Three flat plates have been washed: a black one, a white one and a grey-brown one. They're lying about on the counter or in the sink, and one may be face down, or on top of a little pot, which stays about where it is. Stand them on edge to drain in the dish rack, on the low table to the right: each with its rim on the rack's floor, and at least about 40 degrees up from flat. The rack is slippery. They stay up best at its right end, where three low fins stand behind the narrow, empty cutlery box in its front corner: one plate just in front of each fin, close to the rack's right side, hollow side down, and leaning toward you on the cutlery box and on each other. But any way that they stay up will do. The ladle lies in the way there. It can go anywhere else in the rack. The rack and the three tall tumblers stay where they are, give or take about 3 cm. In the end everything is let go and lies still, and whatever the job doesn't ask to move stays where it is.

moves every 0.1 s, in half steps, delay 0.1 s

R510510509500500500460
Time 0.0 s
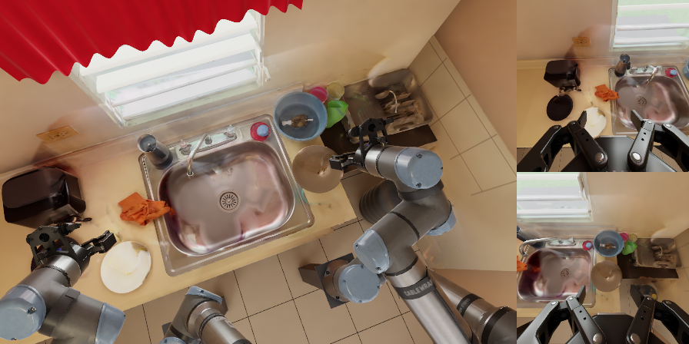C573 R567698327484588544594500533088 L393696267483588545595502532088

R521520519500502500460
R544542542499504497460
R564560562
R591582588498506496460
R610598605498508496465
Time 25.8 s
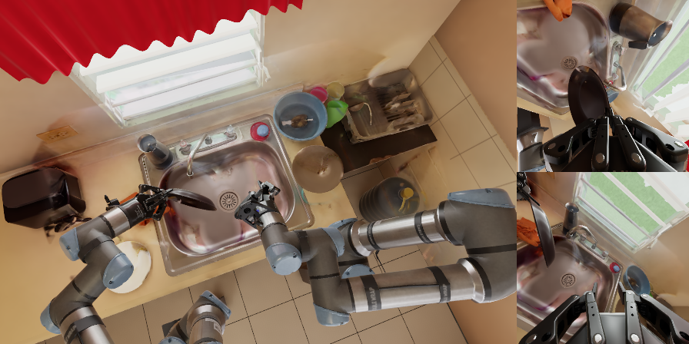C573 R498725307478565572562452562045 L433732309559554559470446579005

R327466424517480492500 L540490515500494486496
R359478444513486495500 L522494507501496491496
R385486459511488495500 L511496505
R423492475507492497500 L506496502
R452496485504496498500 L502498501
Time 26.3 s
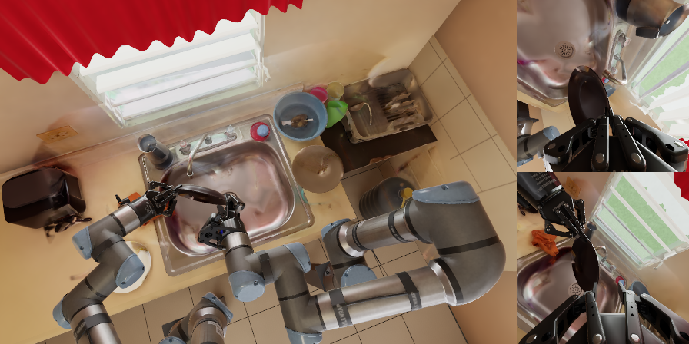C573 R474720297473560575554444564045 L439731311562549561463450578005

R474498492
R486498495
R492500497
R496500499
hold
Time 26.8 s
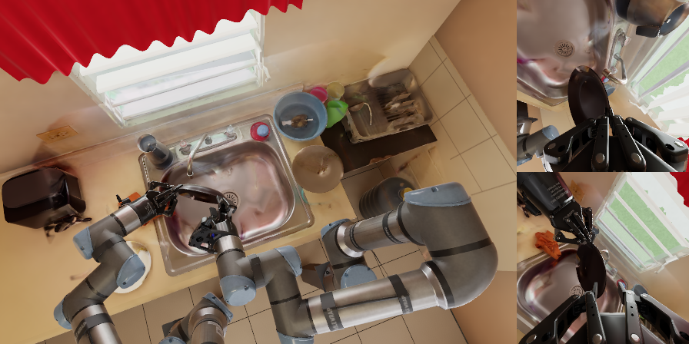C573 R470720295472559576552443564045 L440731311562549562462450578005

hold
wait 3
R498508511
R493516522
R488526533
R485536540503500499500
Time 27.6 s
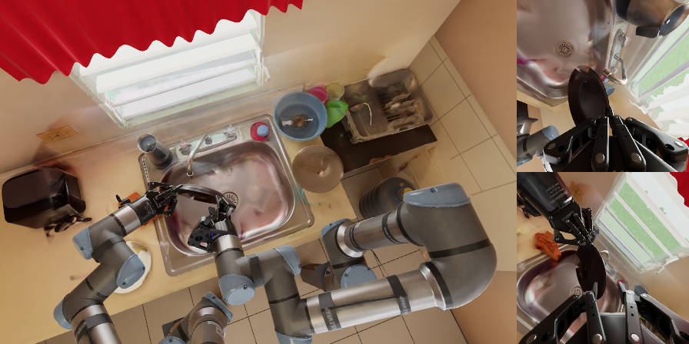C573 R469720296472559576553444563045 L439731311562549562462450578005

R485538543
R485538543
R486536542
R488534540
R489532538
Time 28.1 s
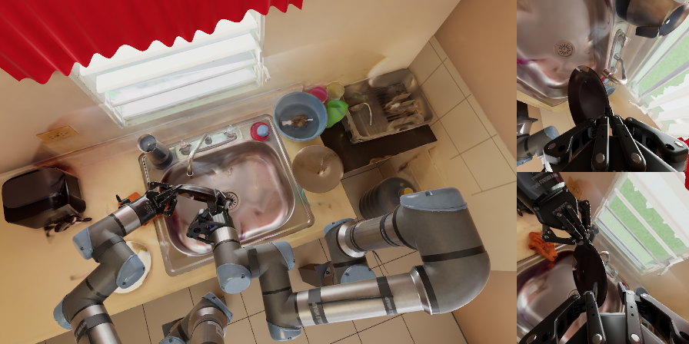C573 R466725302472558576553443563045 L439731311562549562462449578005

R490530537
R492524526499500497460
R496516517499500497460
R499510509498500499460
R499506504
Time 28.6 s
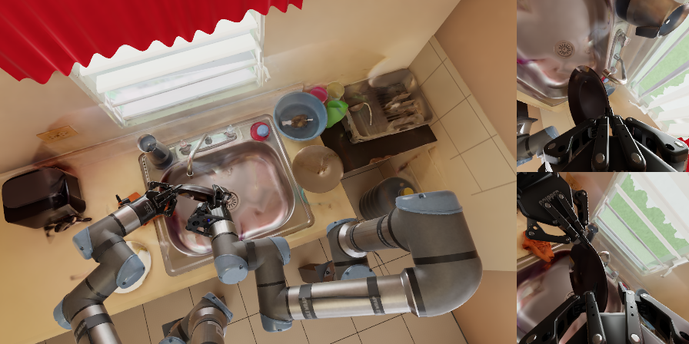C573 R465729307473558576553443563038 L439731311562549562462449578005

R501504503500498500468
R502504501500498500483
R502502501501500498494
R502502501501500498494
R502502501501500498494
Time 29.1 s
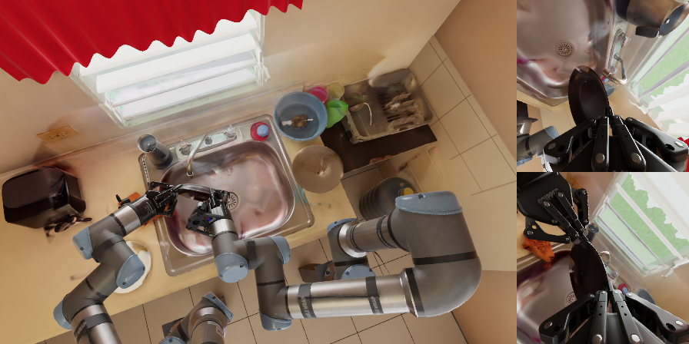C573 R465729307472559576553443563006 L439731311562549562462449578005

hold
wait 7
L500500500499500502531
L498498499499500502531
L498498499499500502531
L497498498500500500531
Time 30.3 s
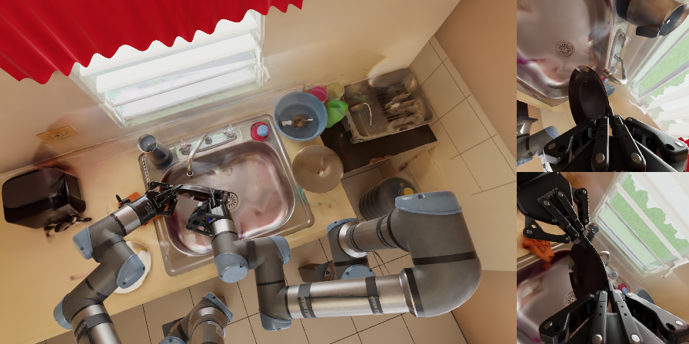C573 R465729307472558576552442563006 L439731311562549562462450578009

L491492489500500500522
L483486482500500500507
L464470464
L446458447
R513494506 L424450423
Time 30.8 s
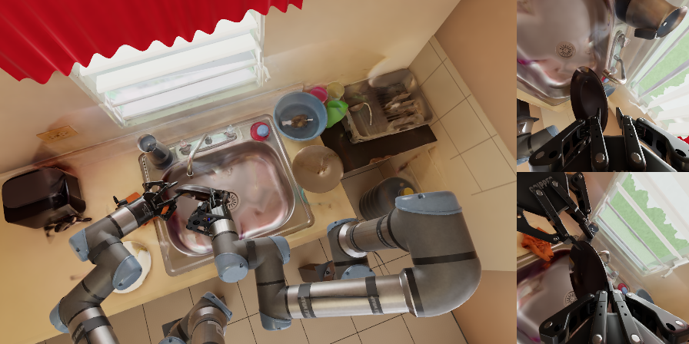C573 R465730307473558576552442563006 L437729309562549561463450578035

R527490513501500498495 L407446401
R561482531501498496495 L391444379
R591476547503496492495 L380444364
R627470566503494488495 L373444352
R654468579505492486495 L370446345
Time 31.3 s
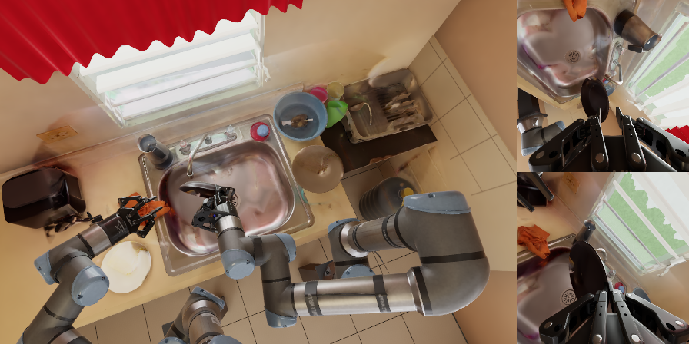C573 R471728311473558577551441563006 L422722294561550561463450578035

R673466590506492484495 L368448341
R686468596505492482495 L367450340
R691472600505492482495 L365452339
R695474600506490480495 L363454338
R697478601506490480495 L363456338
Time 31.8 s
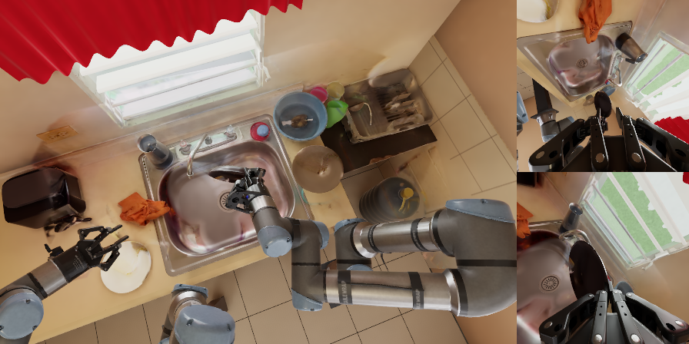C573 R496723324475559577543435563006 L402715271561550561463450578035

R697480601506490480495 L362460337
R697484601506490480495 L362462337
R698486600506490480495 L362462337
R700490601506490480495 L362464337
R700490601506490480495 L363464338
